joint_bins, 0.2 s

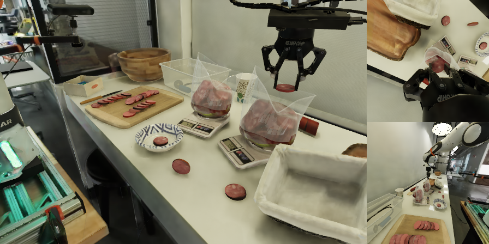R joints -18 37 -24 -83 16 117 -70, 572 -422 212, -2 0 -100, -42 91 1, 46. Camera 1 -667 416, 59 66 -47, 73 -68 -3

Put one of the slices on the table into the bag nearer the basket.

128 128 128 127 128 129 128 170
